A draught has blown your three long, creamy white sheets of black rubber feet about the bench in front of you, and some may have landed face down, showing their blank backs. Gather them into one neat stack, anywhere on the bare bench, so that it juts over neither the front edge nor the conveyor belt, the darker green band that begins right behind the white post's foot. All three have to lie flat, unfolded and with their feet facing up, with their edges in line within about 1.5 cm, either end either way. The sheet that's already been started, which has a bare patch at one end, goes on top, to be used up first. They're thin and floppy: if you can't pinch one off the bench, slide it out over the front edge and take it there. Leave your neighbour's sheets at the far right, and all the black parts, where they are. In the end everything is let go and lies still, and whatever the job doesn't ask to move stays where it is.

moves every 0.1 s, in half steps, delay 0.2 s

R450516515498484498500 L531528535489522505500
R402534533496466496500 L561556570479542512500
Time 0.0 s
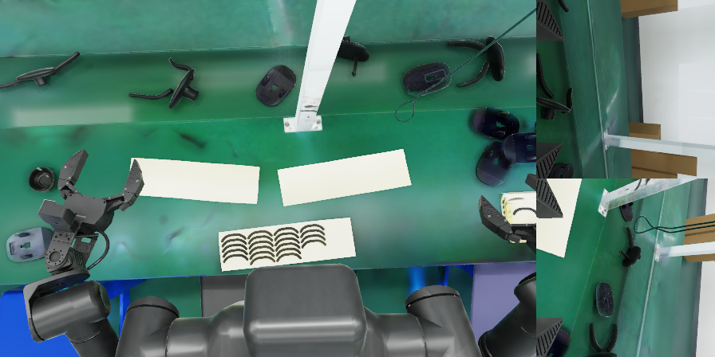C580 R617714284466557575592502540108e603727187 L416716304519527594598500480108e426732173

R376542538494458495500 L574568586477552514500
R376542538494458495500e524484500 L574570584475552514500
R374540534496458496500e532482505 L572572567476552516500
R377544526496460496500 L571568551478552516500
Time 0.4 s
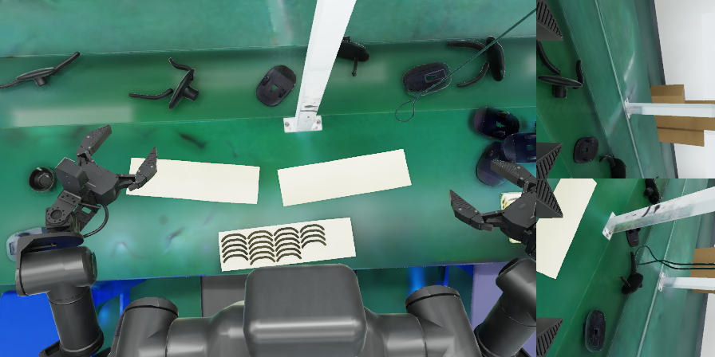C580 R596720292451560563579500561108e605727189 L430728319545544578586503449108e404726190

R373540522498462500500 L572570519480550518500
R371536520498464502500 L571566497482550520500
R370532511500466504500 L574564463484552521500
R369530505501468506500 L570562443488554521500
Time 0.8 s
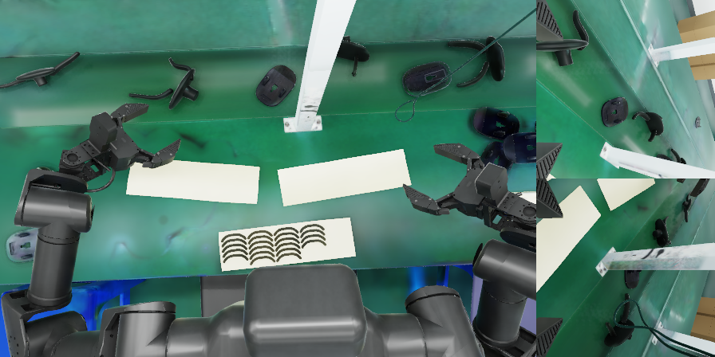C580 R572728297437562548561500579108e609726193 L445742324563560550560503420108e389715210

R370528497501472508500 L572560421490554523500
R368526493503474510500 L571560409490554523500
R366524489503474512500 L576556403492554521500
R367526485503476514500 L574556405492554521500
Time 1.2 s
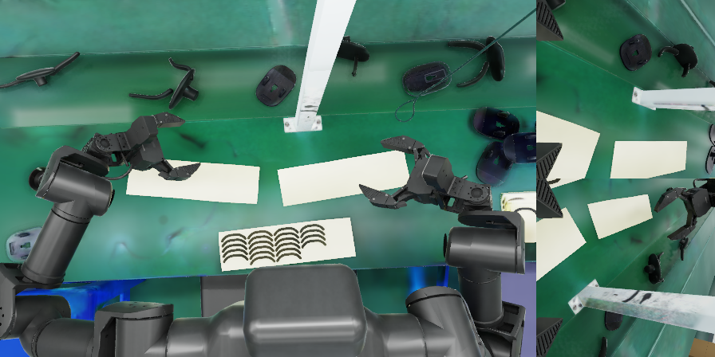C580 R546734298426557536544501590108e608729199 L459754309565573520525504403108e386709219

R367524485503476514500 L560558423494542516500
R367524483503476514500 L546560444495530512500
R367524485505476513500 L523566468495516506500
R367524485503476512500 L511568489
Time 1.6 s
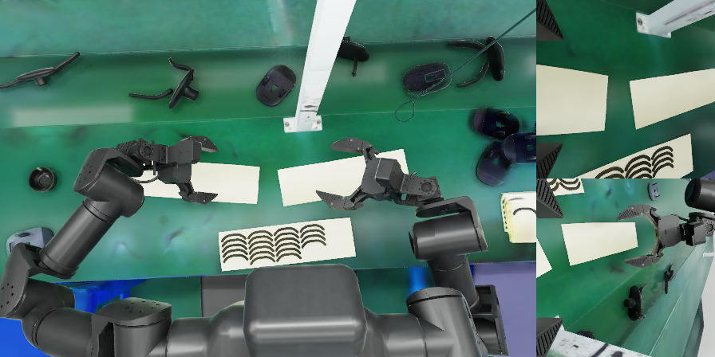C580 R523738296417550525530502595108e603732203 L470764295558581500498501400108e387710224

R369524485503478512500 L500544498
R373524488505478513500 L500516496
R399536486503482510500
R427546491501488508500
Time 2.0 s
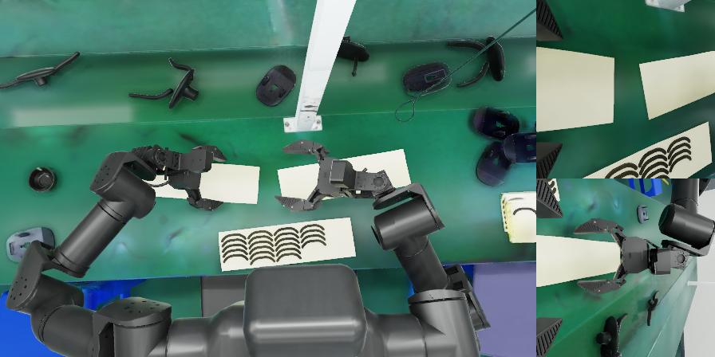C580 R493744293410541512513500599108e596736211 L472774292557582496493500400108e390713225

R462560496500494504500
R486568499
R500546500
R500520496
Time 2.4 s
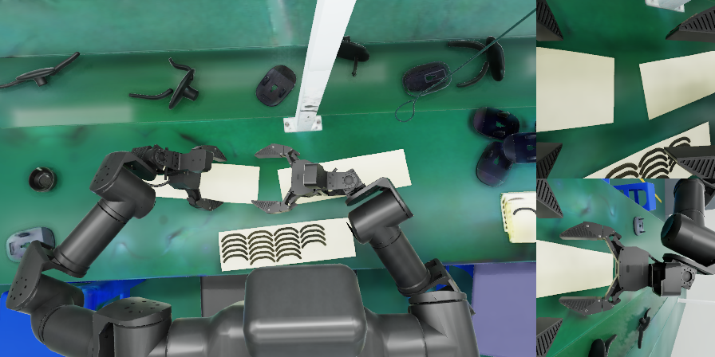C580 R484754292407537507507499600108e591738213 L472774292557582496493500400108e390713225

hold
hold
hold
L498506502
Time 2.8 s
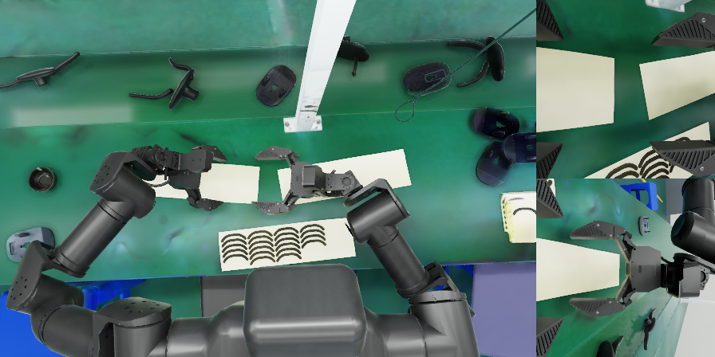C580 R484756292408538507507500600108e591738212 L472775292557582496493500400108e390714225

L496510502
L498508500
L498510498
L496512498500502502500
L496510498
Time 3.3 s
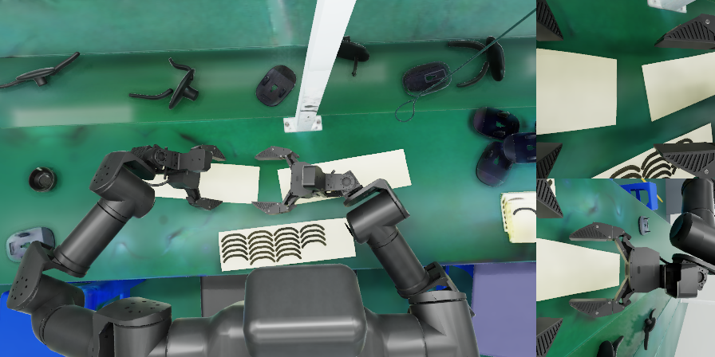C580 R484756292408538507508500600108e591738212 L471776293557582496493500400108e390714225

L498508498
L498512500
L498510498
L500510496
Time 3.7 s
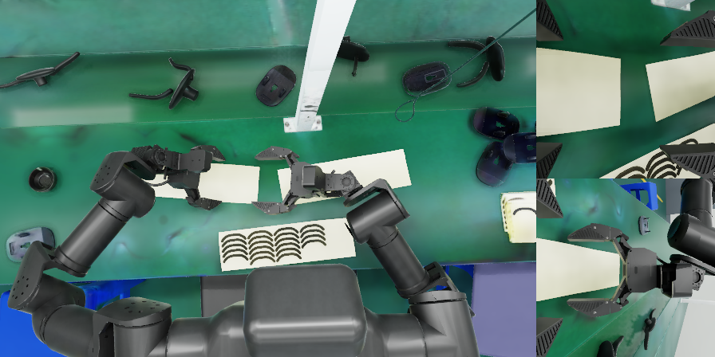C580 R484756292408538507508500600108e591738212 L470778293557582496492500400108e391714225

L500512498
L500514498
L500514498
L500516496
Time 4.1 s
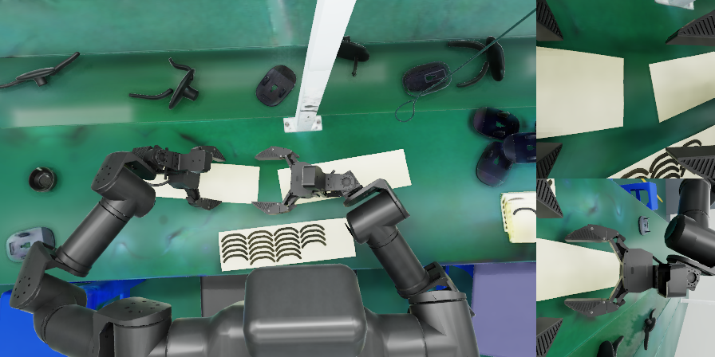C580 R484756292408538507508500600108e591738212 L470780293557582496492500400108e391715225

L500516496
L500516496
L500514498
L500514498
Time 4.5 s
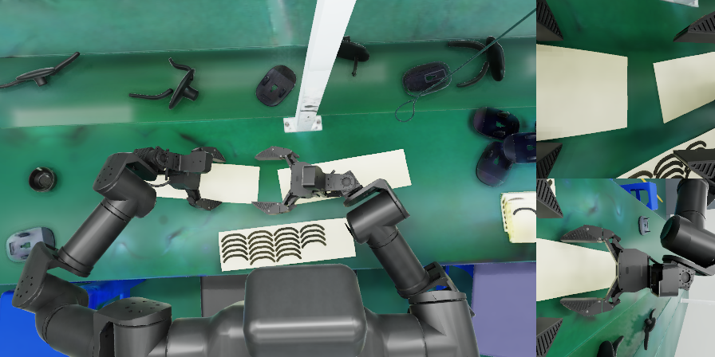C580 R484756292408538507508500600108e591738212 L470782293557582496492500400108e392716224

L500514498
L500500500
L500500500500500500500
L500498498
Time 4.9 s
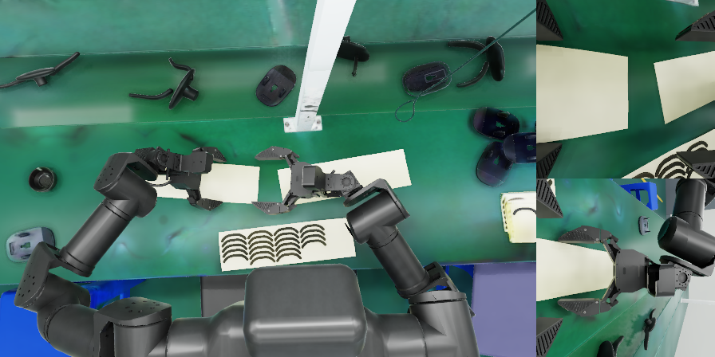C580 R484756292408538507508500600108e591738212 L471783294557582496492500400108e392716225

hold
hold
hold
hold
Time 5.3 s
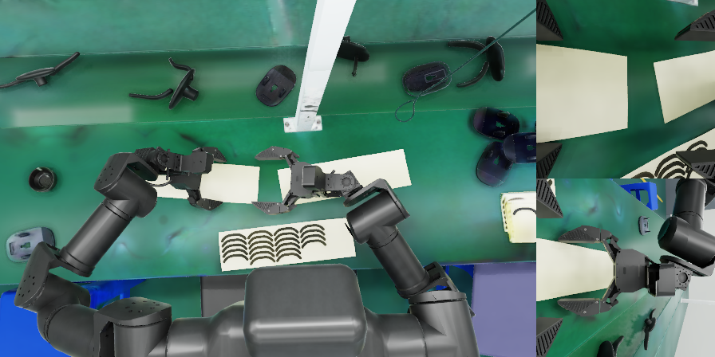C580 R484756292408538507508500600108e591738212 L471783293557582496491501400108e392716225

L500500500500500500492
L500500500498498500492
L500500500498498500493
L498502500500500502495
L500502500
L500500500
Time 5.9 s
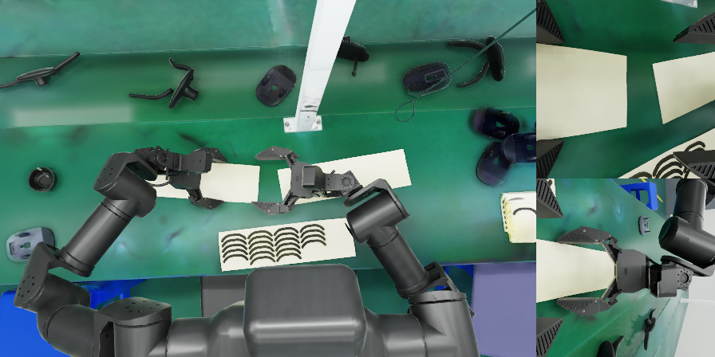C580 R484756292408538507508500600108e591738212 L471782294557582496492500400104e392716225

L498500498
L500498498
L500490498498500496500
L502480498499500492500
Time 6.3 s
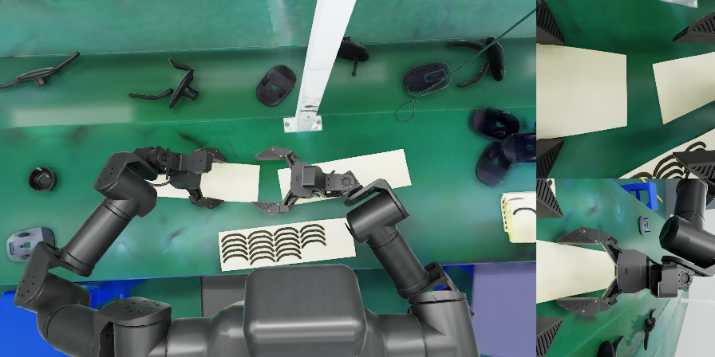C580 R484756292408538507508500600108e591738212 L471782294557582496492500400102e392716225

L502456498498498484500
L504434496498498478500
L504426498500500478500
L504426496500500478500
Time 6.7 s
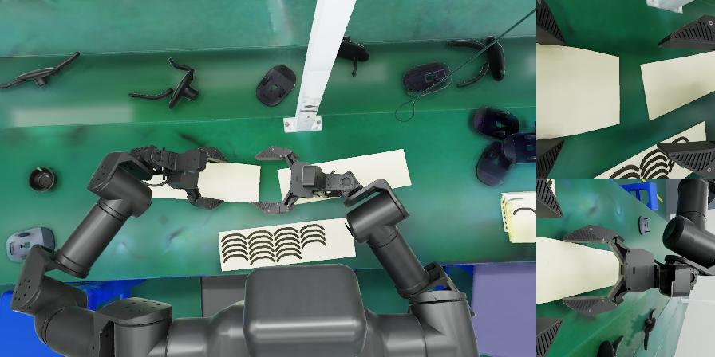C580 R484756292408538507508500600108e591738212 L472774293566575495493500400102e391715223

L502456498499500486500
L498488500
hold
hold
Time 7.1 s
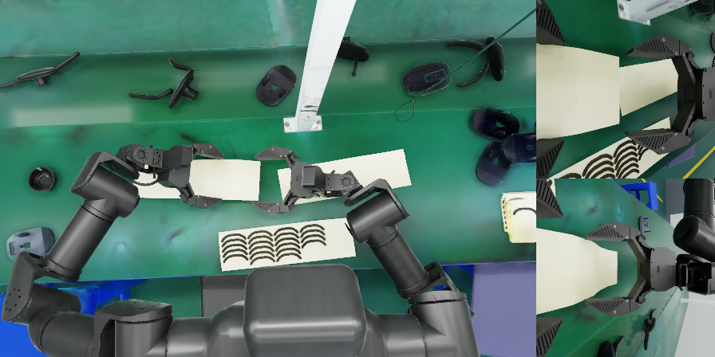C580 R484756292408538507508500600108e591738212 L472764293573569495493500400102e389713221

hold
R494506503
R489510507498498500500
R485514507
R481514506
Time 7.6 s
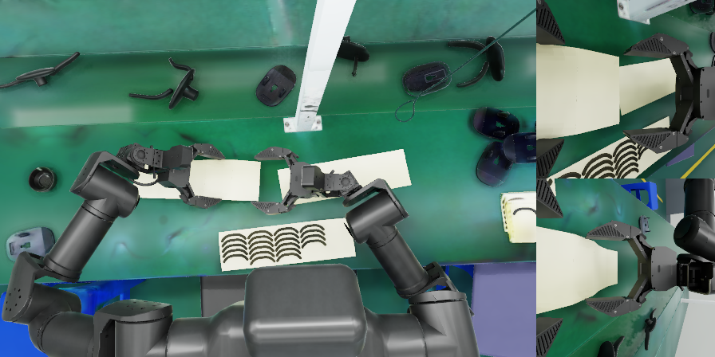C580 R483757292408538507507500600108e590739212 L472764292573568495493500400102e389713221

R482520502
R486520503e503498512
R492524501e509498511
R498526500
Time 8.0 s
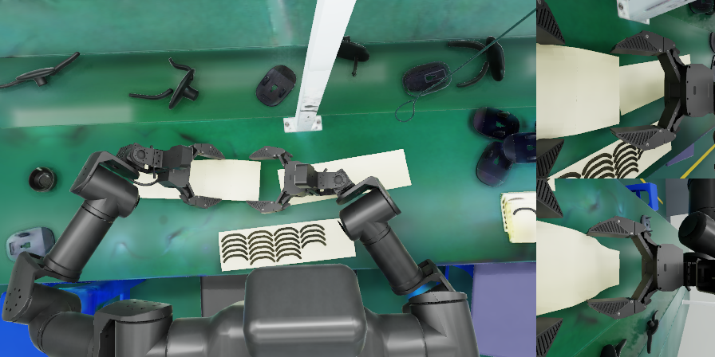C580 R480761293408537506507501600108e588739214 L472764292573568495493500400102e389713221

R500516500500498500487
R502504500500498500487
R500498500500500500489
R500498502500500500494
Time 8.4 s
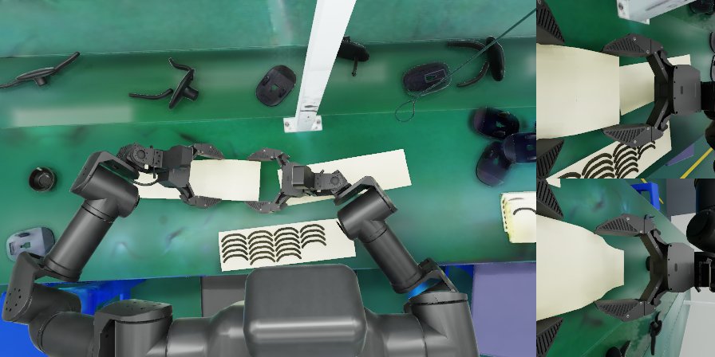C580 R479765292407538505506501600102e589739215 L472764293573568495493500400102e389713221

R500498502500500500494
R500498502502500500494
R500498502502500500504
hold
hold
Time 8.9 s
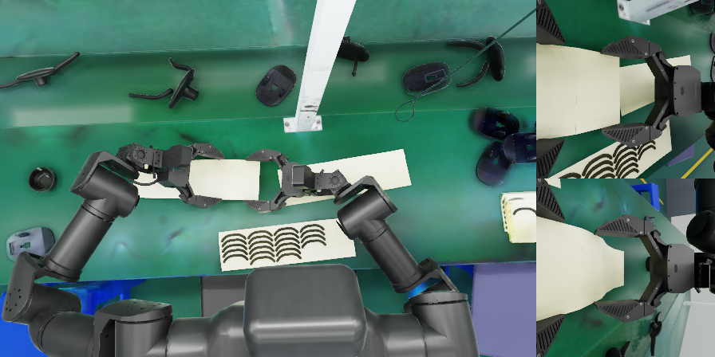C580 R479765293408538506506500600102e589739215 L472764293573568495493500400102e389713221

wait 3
L500500498500500500506
L500500498500500500506
L500500500500500500505
hold
hold
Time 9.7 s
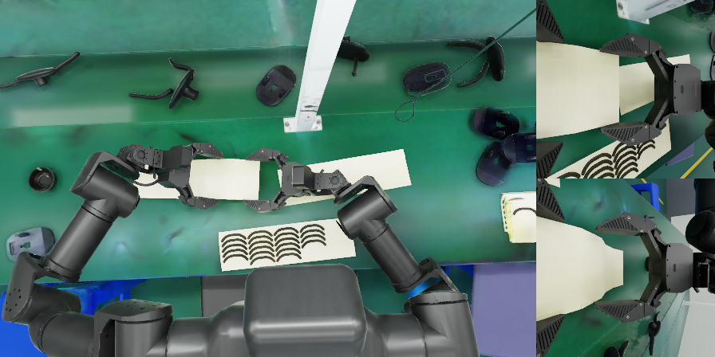C580 R479764293407537506506500600102e589739215 L473764292573568495493500400107e389713221

hold
hold
L494462501
L490426501500496500500
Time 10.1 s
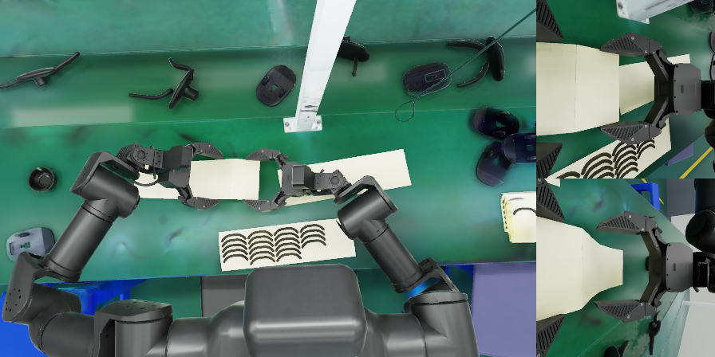C580 R479764293407537506506499600102e589739215 L473764292573568494493500400108e388712220

L452424497504482498500
L417444490504468498500
R492464497 L401468484502466498500
R492464497 L427484485502476500500
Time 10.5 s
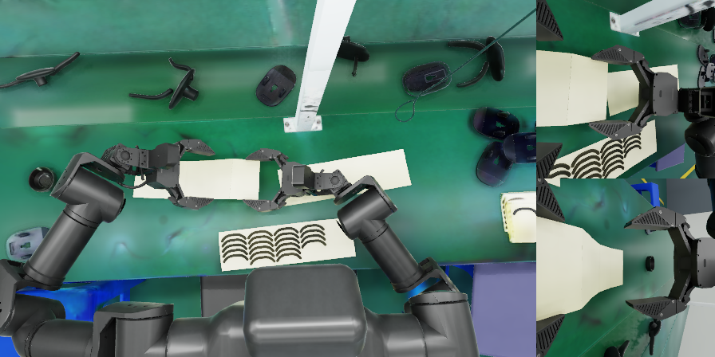C580 R479764293407537506506500600102e589739215 L464751292575566505506501400108e383704213

R484436500502502502500 L407484483502466498500e523530386
R484416494500504504500e501500512 L383472483505456494500e548554360
R481382492505502511500e497500512 L365468481505450494500
R488376483504502518500 L365466483504450496500
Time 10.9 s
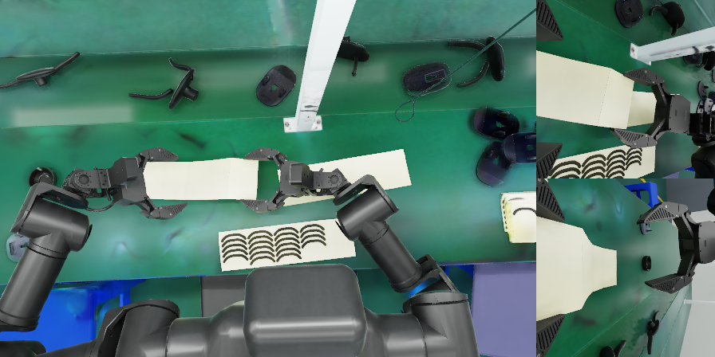C580 R477753292407537507508501600102e588739216 L445746289573564524529502404108e383700193

R492368481504504524500 L365466483504450496500
R496372480508506525500 L367466481505452494500
R496374482510506525500 L367466481505452494500
R497390488520502520500 L363466483505450494500
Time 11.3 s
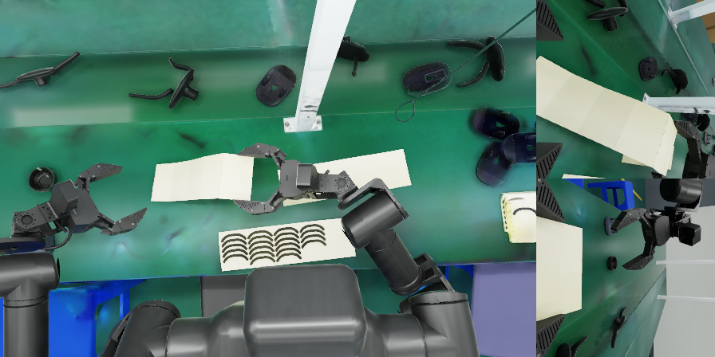C580 R475731289404526510510500599102e586740215 L422740286564561547556503418108e393706173

R500404496531502515500e519494510 L363466481505450494500
R503426506543500508500e540488524 L363466481504450496500
R503442508554498501500 L365466481504450496500
R506466523567498492500 L365464481505452494500
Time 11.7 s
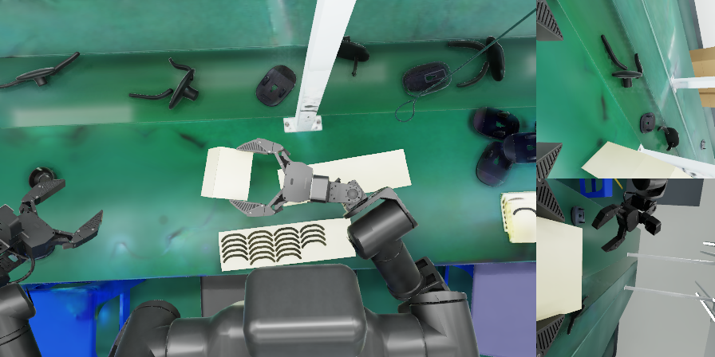C580 R475708288402509515513479597102e588739215 L391733281544556570584502445108e402709164

R505478529573498489500 L365464481505452494500
R507488535578498486500 L417476488502470498500
R507488535580498486500 L472488495502490500500
R506488537580498486500
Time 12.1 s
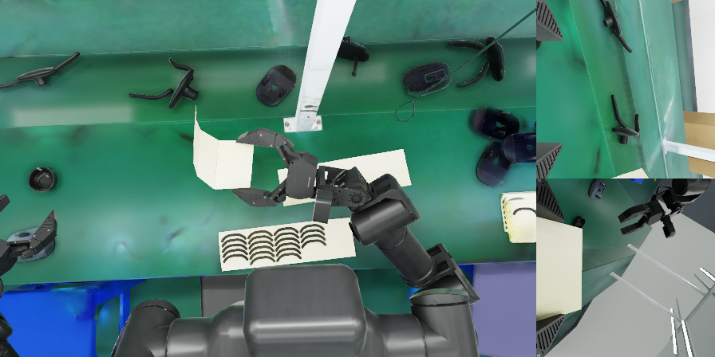C580 R477702294402506519510433573102e595736223 L368727278523554581596500472108e405710163

R504488537578498486500
R491486531578496486500e492486562
R478484524578496487500e480488562
R454480518577494491500
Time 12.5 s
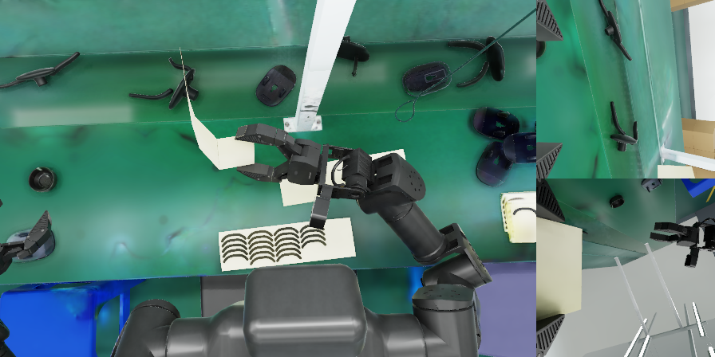C580 R477700299402505521501405531102e598732234 L368727278523553581596500473108e405710163

R437484508575494489500
R412484495573492489500
R397484488571490491500
R387484483571488491500
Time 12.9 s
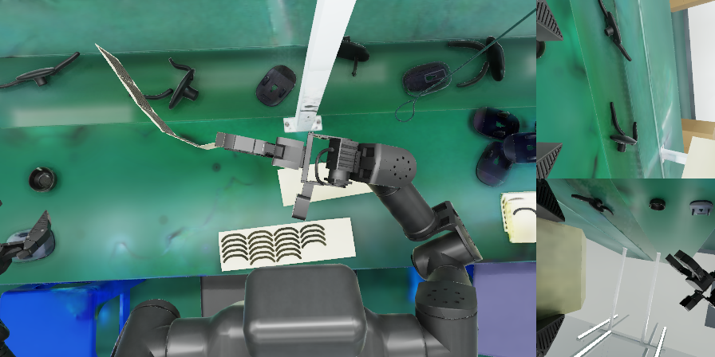C580 R465698303402502520492405469102e590729247 L368727278523553582596500473108e405710163

R383484481571488489500
R382484478571488489500
R382484476571488491500
R382486476571490491500e443438571
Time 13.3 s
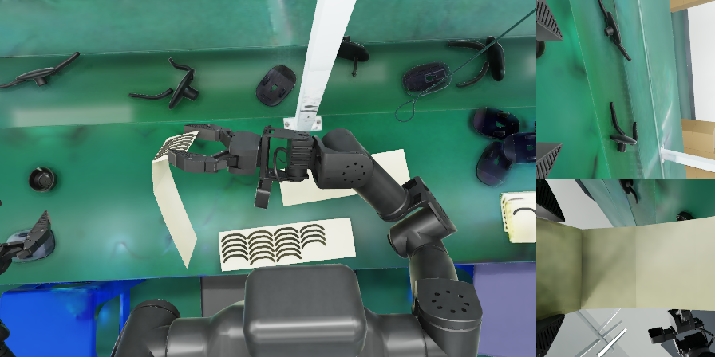C580 R445696301401501515489429430102e578725259 L368727278523553582596500473108e405710163

R380488476571490489500e441426573
R380494474574488487500
R380492476574488487500
R429494483543494492500
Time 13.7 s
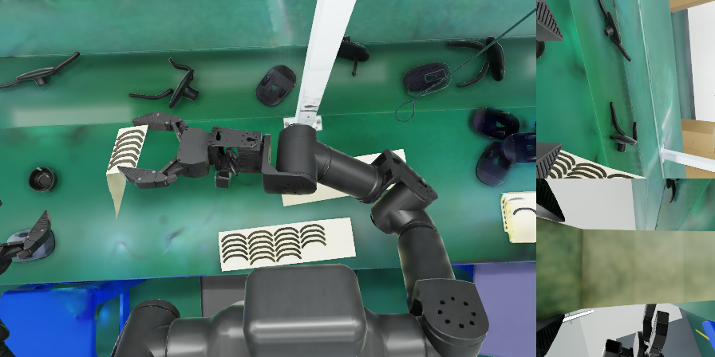C580 R419693298400502509491481402102e564713272 L368727278523553582596500473108e405710163

R477496490512498497500e488474515
R500504500e505488509
R500504500
hold
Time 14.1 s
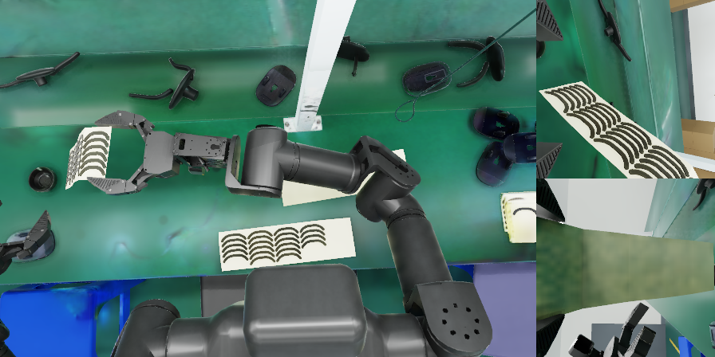C580 R410692296400503507493500400102e556706276 L368727278523553582596500473108e405710163

hold
hold
hold
R502530498500498498500
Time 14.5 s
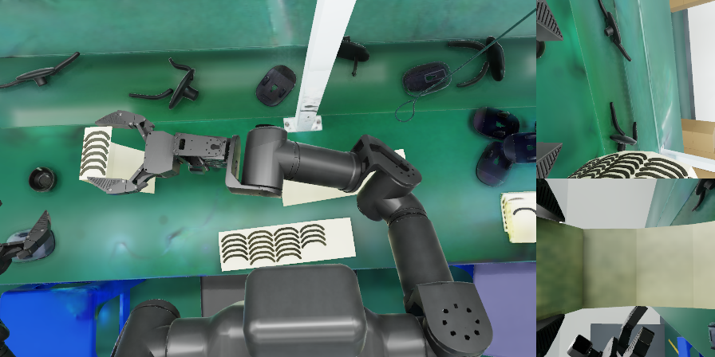C580 R410693296400503507493500400102e557706276 L368727278523553582596500473108e405710163

R504558496499498494500
R506562499499500492500
R504540498e513492507
R504524500e513486509
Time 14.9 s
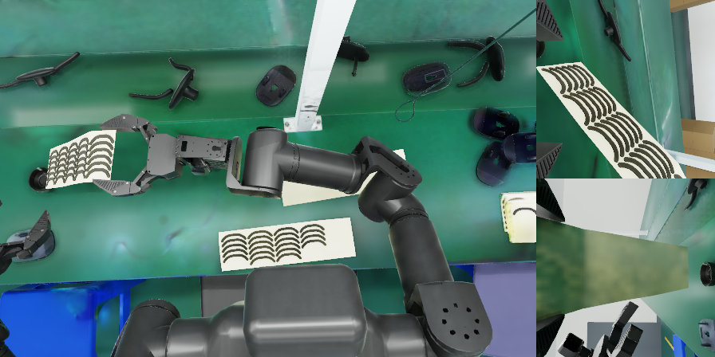C580 R410701295400507506494500400102e558707276 L368727278523553582596500473108e405710163

R506524503
R506520501
R506520501500500498500
R504520500
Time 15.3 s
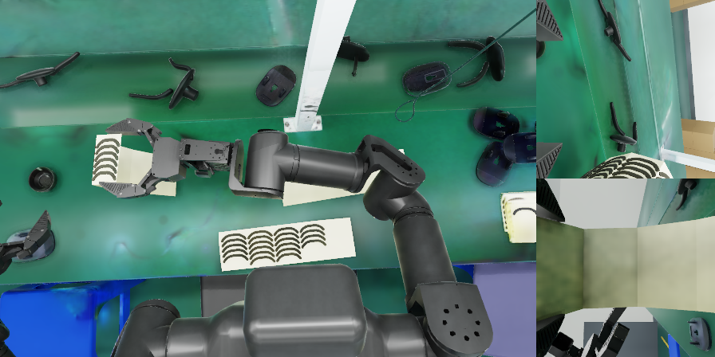C580 R411704295400507506494500400102e560706277 L368727278523553582596500473108e405710163

R504518500e507490507
R506520501e509490507
R508522503500500496500
R534538499499500490500
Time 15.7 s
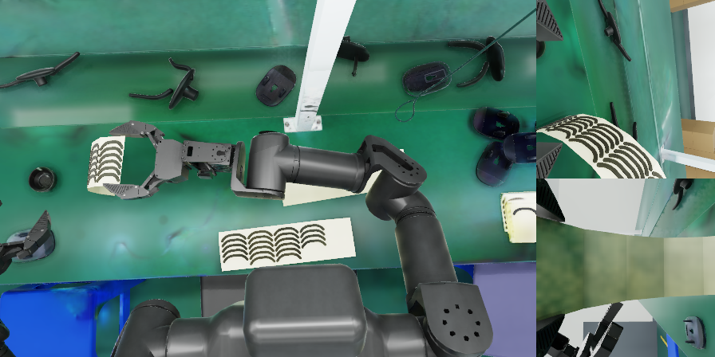C580 R412707295400507506494500400102e561706277 L368727278523553582596500473108e405710163

R561552496499500486500
R587568496500500482500
R597576491498500480500
R603582492498500478500
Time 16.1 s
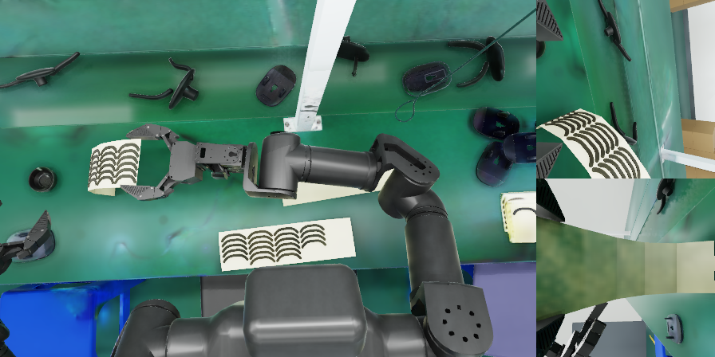C580 R422717295401516506494500400102e571705277 L368727278523553582596500473108e405710163

R601580490498500478500
R597580491498500478500
R593580491498500480500
R587580492498500480500
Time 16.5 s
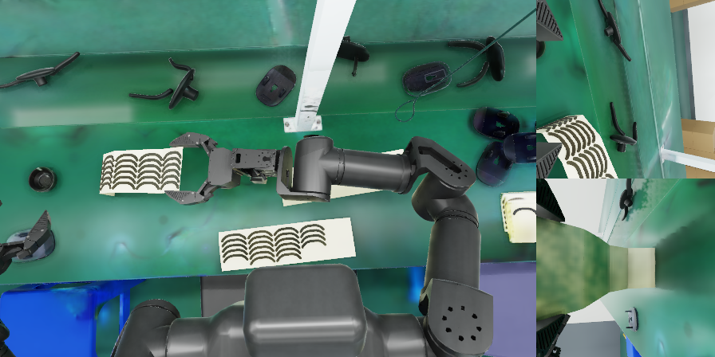C580 R442733294405531506494500400102e587704275 L368727278523553582596500473108e405710163

R583584492498500480500
R577582491498498480500
R577584491498498480500
R573580493500500482500
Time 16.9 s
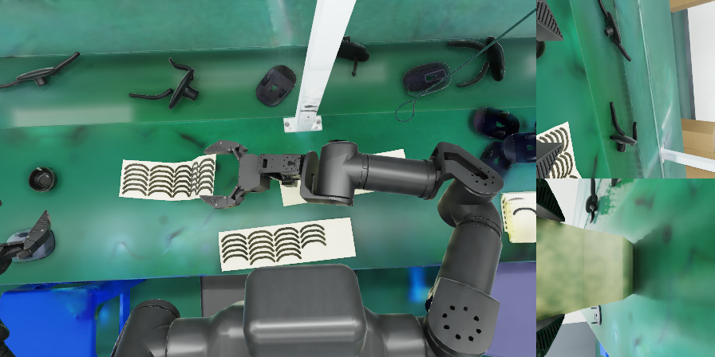C580 R457747293410543505494500400102e597702272 L368727278523553582596500473108e405710163

R569578493500500484500
R557568490499500490500
R547558495
R541554494
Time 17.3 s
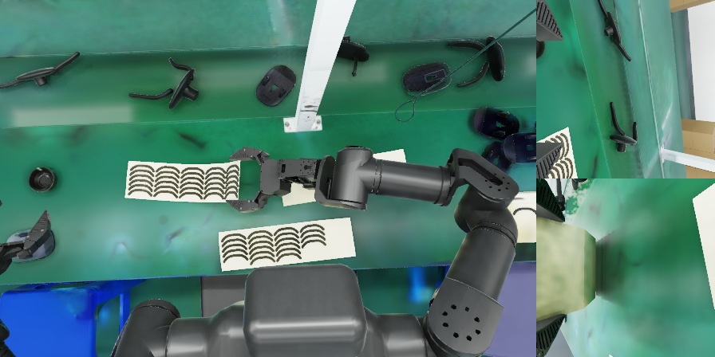C580 R472764292416553505494500400102e604702268 L368727278523553582596500473108e405710163

R539554496
R522534496498500498514
R510516497498500498506
R502504498498500498505
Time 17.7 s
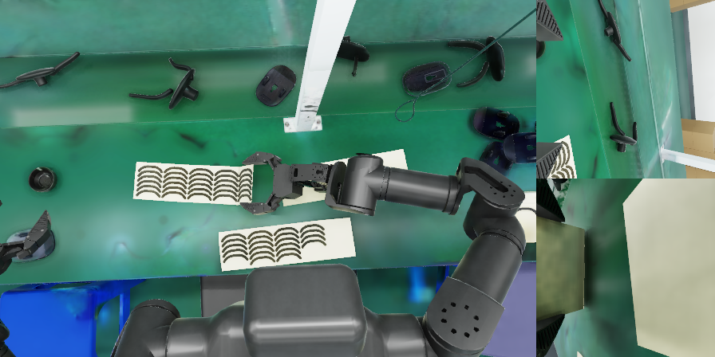C580 R479772291416554505494500400103e608703264 L368727278523553582596500473108e405710163

hold
hold
hold
hold
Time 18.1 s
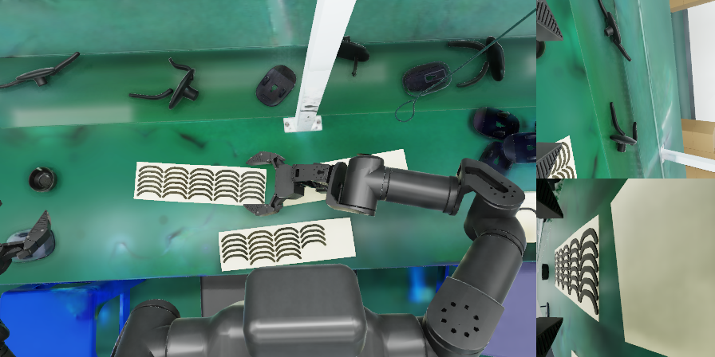C580 R479773291416555505494499400107e608703264 L368727278523553582596500473108e405710163

hold
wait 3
R518472500500502502500 L551514515500512500500
R536446500498504502500 L602526530500524500500
R544446518479522508500 L627534539498530498500
